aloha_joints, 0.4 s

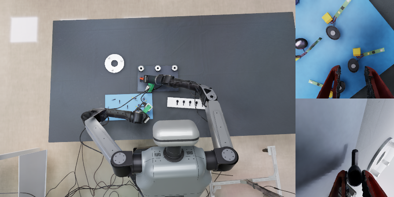R joints 13 174 -107 -29 -30 -107, 509 136 35, 26 72 -64, -10 68 72, 13. L joints -5 142 -38 47 92 -55, 257 141 35, 15 -14 -98, -71 -71 -1, 24. Camera 170 116 1482, 13 -1 -99, -4 -100 0
[-0.088, 2.471, -0.659, 0.828, 1.607, -0.962, 0.28, 0.222, 3.044, -1.870, -0.507, -0.522, -1.870, 0.16]

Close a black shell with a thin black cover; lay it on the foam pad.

[-0.076, 2.479, -0.660, 0.839, 1.610, -0.963, 0.29, 0.214, 3.051, -1.887, -0.493, -0.512, -1.886, 0.00]
